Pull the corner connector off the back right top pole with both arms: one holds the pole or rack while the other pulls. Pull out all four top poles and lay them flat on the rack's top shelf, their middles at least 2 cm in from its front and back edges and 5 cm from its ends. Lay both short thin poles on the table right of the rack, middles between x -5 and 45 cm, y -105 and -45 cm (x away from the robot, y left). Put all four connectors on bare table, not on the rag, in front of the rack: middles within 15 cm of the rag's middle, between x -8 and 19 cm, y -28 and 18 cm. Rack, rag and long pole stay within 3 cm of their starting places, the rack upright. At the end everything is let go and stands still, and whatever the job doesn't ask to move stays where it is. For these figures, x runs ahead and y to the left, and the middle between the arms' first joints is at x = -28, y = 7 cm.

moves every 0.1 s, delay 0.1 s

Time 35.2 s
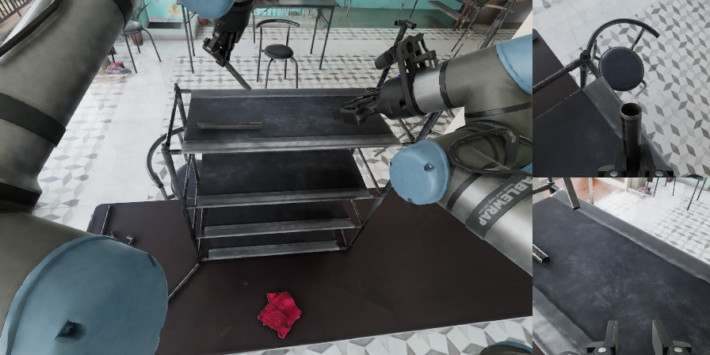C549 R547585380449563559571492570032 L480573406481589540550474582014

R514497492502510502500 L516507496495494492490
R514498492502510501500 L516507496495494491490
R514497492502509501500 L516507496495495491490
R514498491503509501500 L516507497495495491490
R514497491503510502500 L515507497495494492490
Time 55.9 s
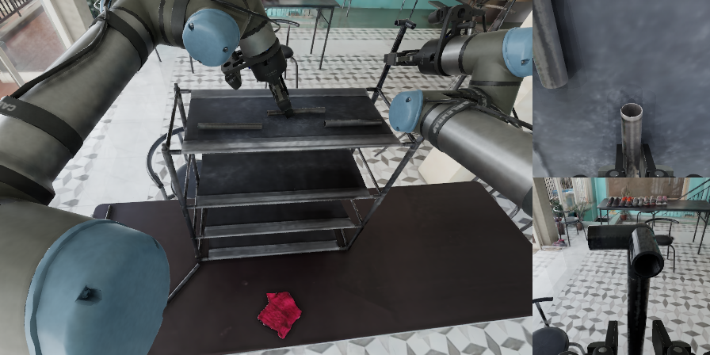C549 R589576431473542587596500529032 L522599394544590505488500599014

R499502505
R499502504500500499468
R500501503500500499468
R500501502500500500469
R500501502500500500485
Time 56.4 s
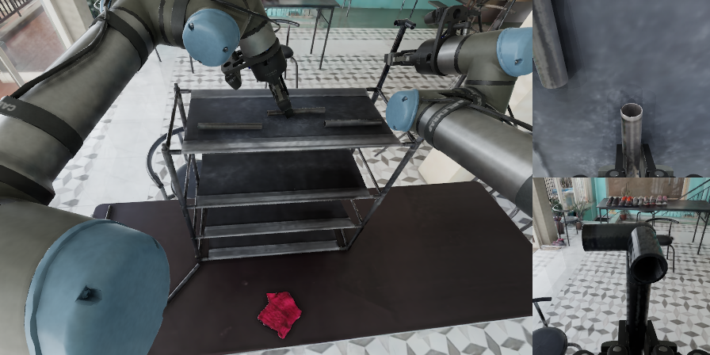C549 R588577433473542587596500530015 L522599394544590505488500599014

R499501502500500500485
R500501501500500500486
R500500501
R500498501
R500497501
R500495500
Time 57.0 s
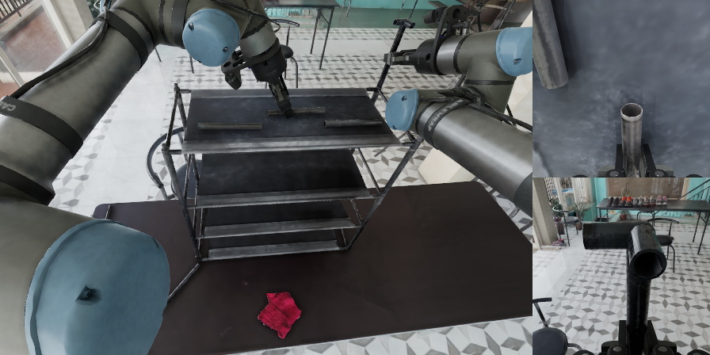C549 R588576433473542587596500529014 L522599394544590505488500599014

R500492500
R500489500
R500484500
R500480499
R500480499
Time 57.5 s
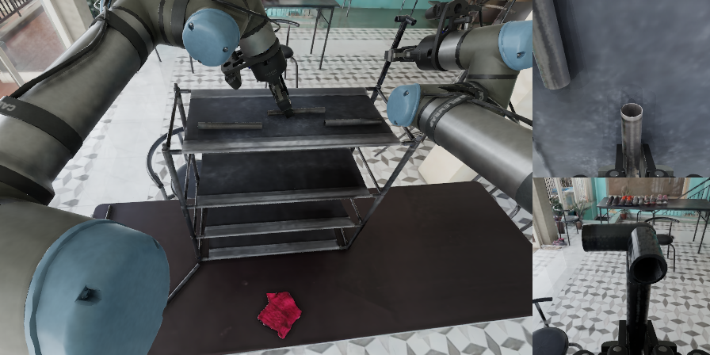C549 R588574434473543586596500530014 L522599394544590505488500599014

R500484499
R500488500
R500494499
R500498500
hold
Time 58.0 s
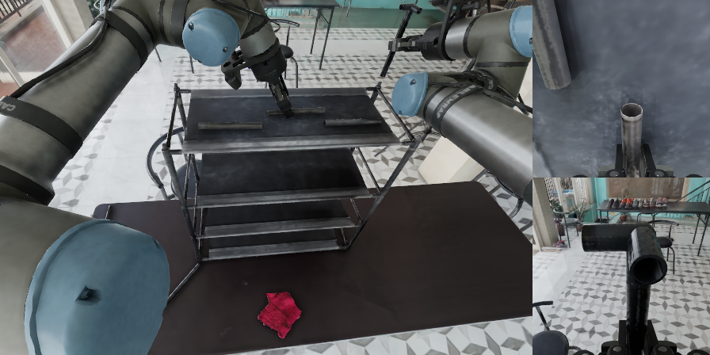C549 R588568434473542587596500530014 L522599394544590505488500599014

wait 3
R498499497 L500501500500500500518
R495499495500498500490 L500500500500500500518
R492500493 L500500500500500500518
R491501493500497500490 L500500500500500500510
R492501493 L499495500
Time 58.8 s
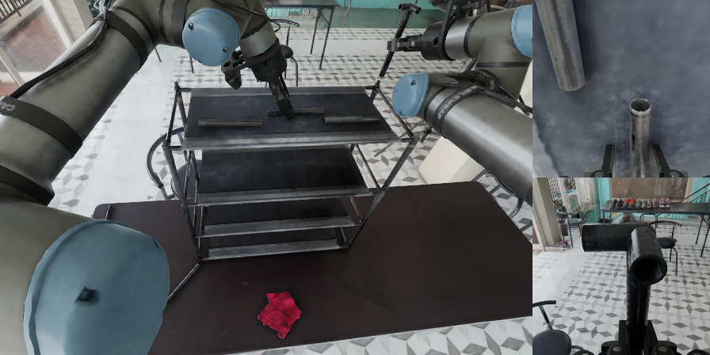C549 R586568432472542586595500531014 L522599394544590505488500599032

R493500493500498500490 L500489501
R492500494 L500484501501498499500
R492501493500498500490 L500483502502497496500
R491501493500497500490 L500482500503496495500
R492500493 L501480500503497494500
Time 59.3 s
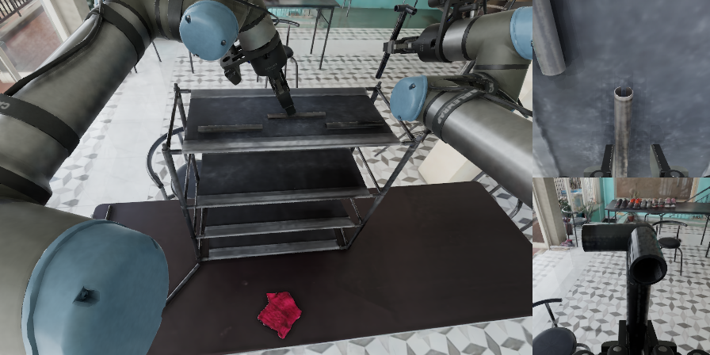C549 R583568429469542585594500534014 L522595394545589506486500599033

R492500494500497500490 L502480500503497495500
R492501493 L503481501503497494500
R492501493500498500490 L503480501503496494524
R492501493500498500490 L504480500503496494524
R492500494 L504481500502496495523
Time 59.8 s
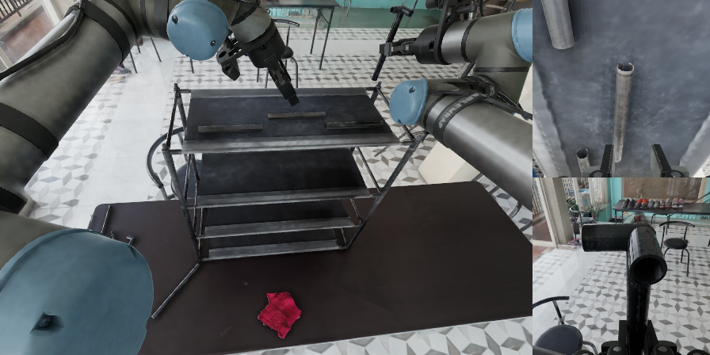C549 R579568426466542584593500537014 L523587394552584512480498598040

R492500493500497500490 L505482500502497495510
R491500493 L506482501502497494500
R492501493500497499490 L507481501503497494500
R492501493 L508481501503497494500
R493501493499498500490 L508481500503497495500
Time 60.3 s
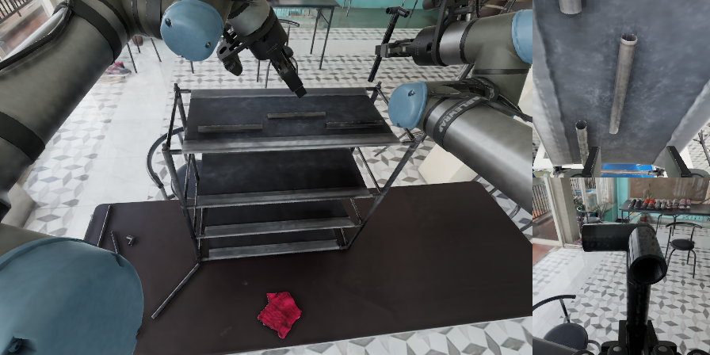C549 R576568424464542583592500540014 L525581395558579517475497597056

R492501493499498500490 L508482500503497495500
R492501493 L508482499503496495500
R492501493500498500490 L509482500503496494500
R492501493500498500490 L509482499502497494500
R492501494500497500490 L509482500502497494500
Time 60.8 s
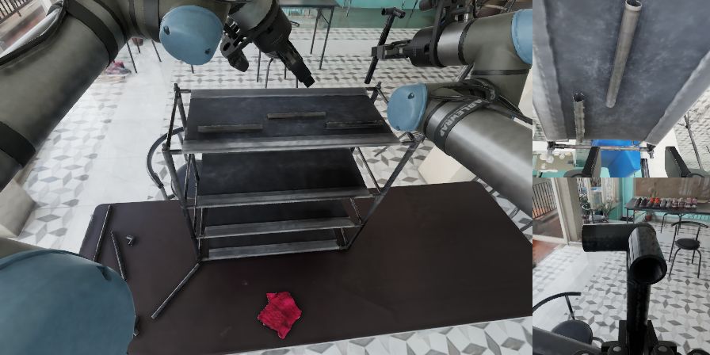C549 R572568421462543582591500543014 L529574395563574524469496595056

R492500493 L508482499503497495500
R492501493500498500490 L509482499503497494500
R492501493500498500490 L509482499503497494500
R492501494500498500490 L509482500502497494500
R492501493500497500490 L508482499503497495500
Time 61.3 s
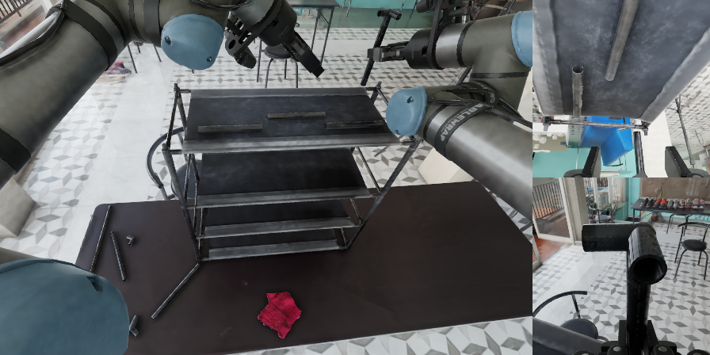C549 R569568418459542581589500545014 L532568395568567529464496593056

R492501493 L508482499503497495500
R492501493500497500490 L509481499503497494500
R492500493 L509482499503497494500
R492501493500498500490 L509482499503497494500
R492501493500498500490 L508482499503497495500
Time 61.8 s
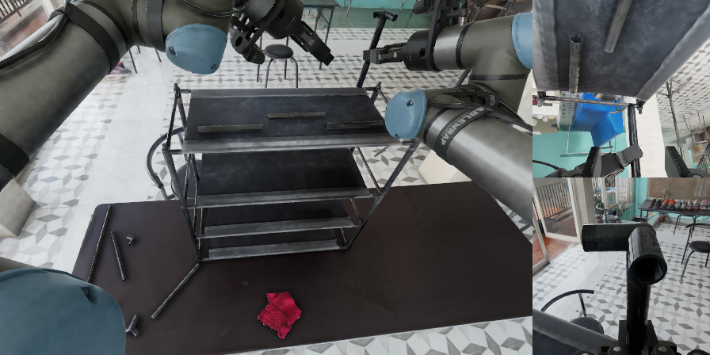C549 R565568415456542579587500549014 L536561396571561535459495591056

R492501493 L508482499502497495500
R492500493500498500490 L508482499502497495500
R491500493500498500490 L509481499503496494500
R492500494500497500490 L509481499503496494500
R492500493 L508482499503497494500
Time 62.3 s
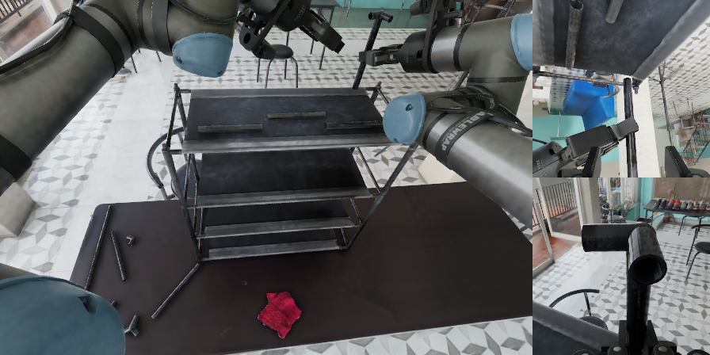C549 R562567412454542578586500551014 L539555396574554541454496589056

R493500493499498500490 L508482499502497495500
R492499493499498500490 L508482499503497495500
R493498494 L509483500502497495500
R493496494500498500490 L508484500503497494500
R496497496 L506489500502498496500
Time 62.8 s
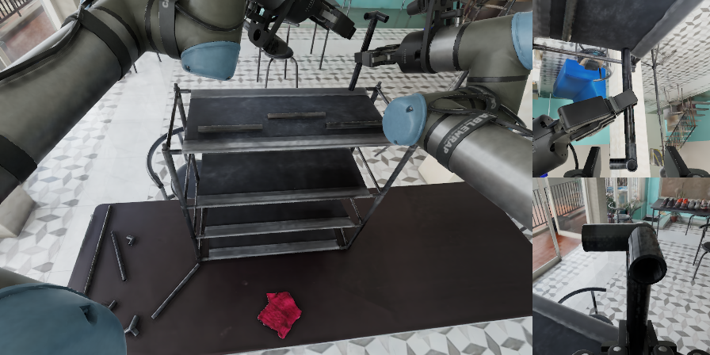C549 R559567410451543576584500554014 L542548396576546546449497586056

R496497497 L505490499502498497500
R496496497500498500490 L504488499502498497500
R496495497 L505487499502498496500
R497495497 L505489500502498497500
R498496498 L505491500501499497500
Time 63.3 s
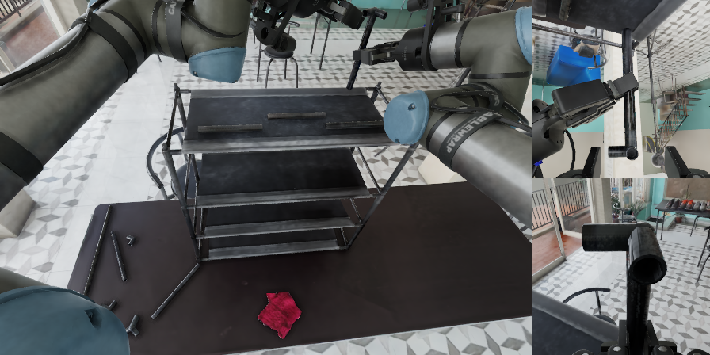C549 R557565408450542575583500556014 L545543396576541550446498584056

R497496497 L505490500501498497500
R497497498 L504491500501499497500
R498497498500499500490 L504492500501499498500
R498497498 L503492500502499498500
R498497498 L504492499
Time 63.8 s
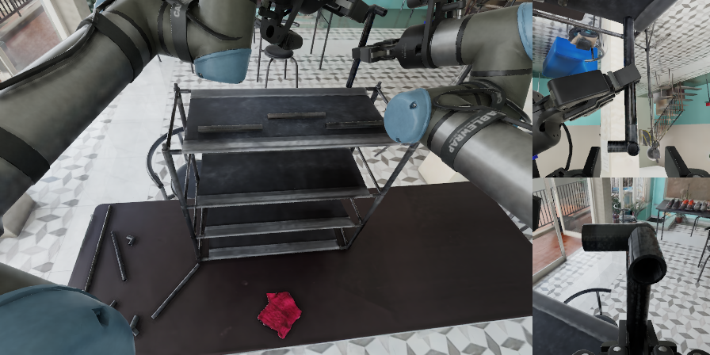C549 R556563407449542575583500556014 L546541396577537552444499583056

R499498499 L503493499501499498500
R499498499 L503494499
R499497499 L502494499501499498500
R499498499 L503495500
R499498499500499500490 L502495499
